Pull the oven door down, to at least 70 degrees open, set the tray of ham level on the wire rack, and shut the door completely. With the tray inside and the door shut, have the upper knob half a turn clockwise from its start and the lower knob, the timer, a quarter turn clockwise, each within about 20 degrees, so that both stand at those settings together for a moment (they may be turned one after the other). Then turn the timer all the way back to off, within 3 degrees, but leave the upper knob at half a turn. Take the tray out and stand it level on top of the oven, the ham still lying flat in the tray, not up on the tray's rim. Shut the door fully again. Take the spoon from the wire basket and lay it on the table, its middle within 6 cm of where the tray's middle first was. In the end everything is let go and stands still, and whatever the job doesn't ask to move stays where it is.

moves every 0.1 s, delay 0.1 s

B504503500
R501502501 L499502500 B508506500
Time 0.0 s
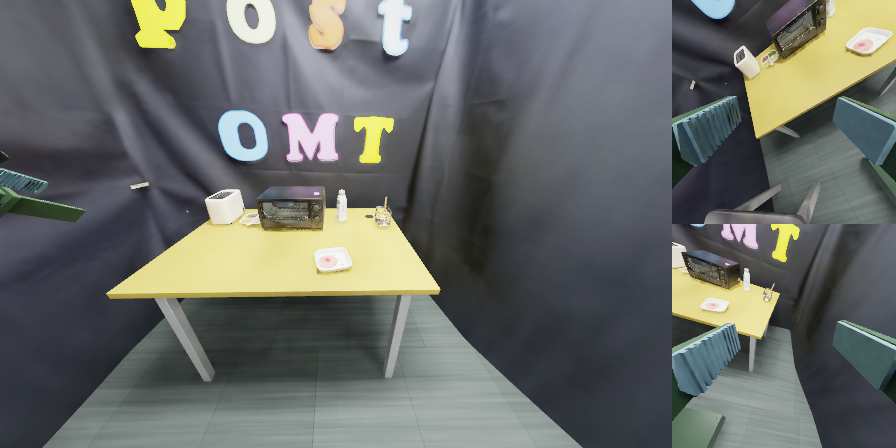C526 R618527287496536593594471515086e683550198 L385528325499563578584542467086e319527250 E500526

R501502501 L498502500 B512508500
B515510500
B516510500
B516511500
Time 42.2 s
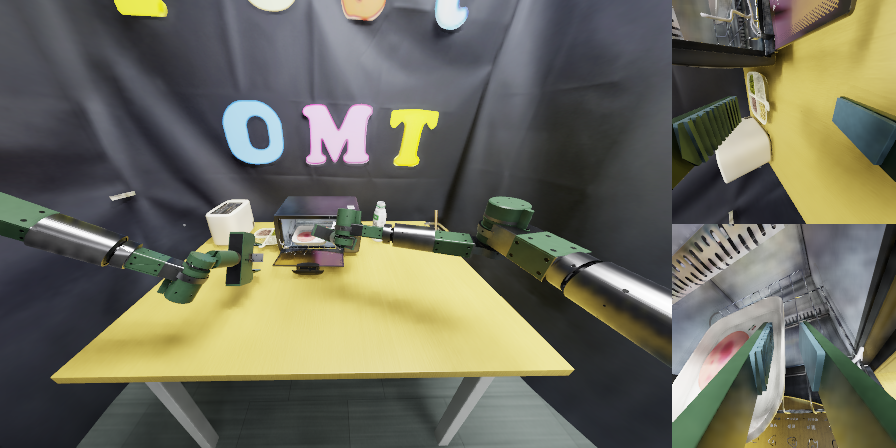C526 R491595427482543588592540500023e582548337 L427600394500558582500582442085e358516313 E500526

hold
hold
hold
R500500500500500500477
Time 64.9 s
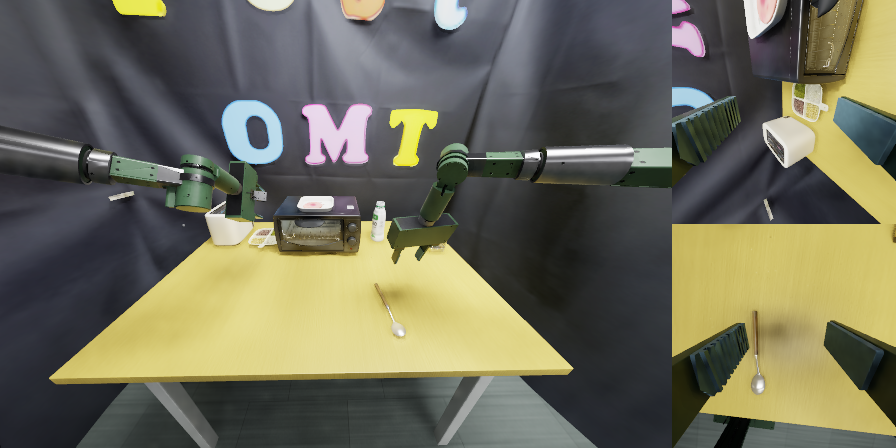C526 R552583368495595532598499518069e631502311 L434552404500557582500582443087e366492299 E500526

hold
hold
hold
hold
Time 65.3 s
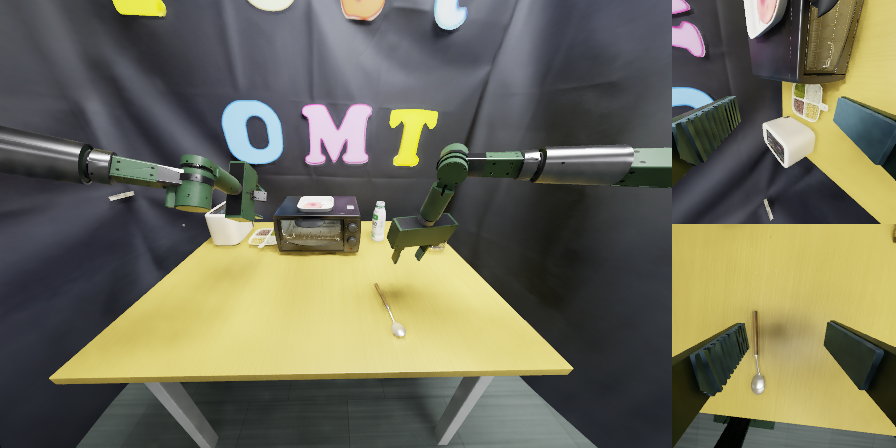C526 R552583368495595532598499518069e631502311 L434552404500557582500582443087e366492299 E500526

hold
hold
hold
hold
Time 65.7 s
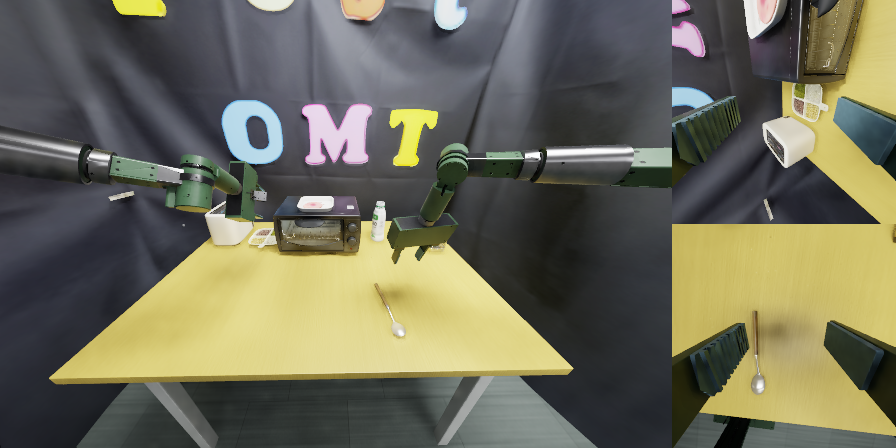C526 R552583368495595532598499518069e631502311 L434552404500557582500582443087e366492299 E500526

done
